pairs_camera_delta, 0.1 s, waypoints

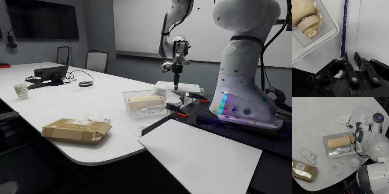R 217 -65 1137, 0 94 33, 25 -32 92, 26. Camera 431, 0 -94 -33

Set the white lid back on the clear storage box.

position x=+0 y=-17 z=-6 rotation rx=+0.2 ry=+0.4 rz=-0.2 grip=-26
